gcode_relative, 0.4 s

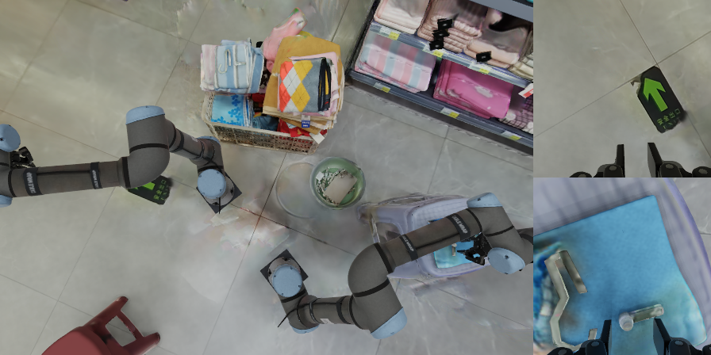R 586 -542 524, -22 5 -97, -81 -57 15, 39. L -456 647 633, 0 1 -100, 100 0 0, 23. Camera 52 -56 1709, 11 14 -98, 78 -63 0

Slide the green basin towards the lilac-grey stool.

T1 G91 G1 X14.8 Y83.1 Z21.7 A-1.4 B-0.6 C-6.1 S39.0
T2 G91 G1 X0.0 Y0.0 Z0.0 A0.0 B0.0 C0.0 S23.7
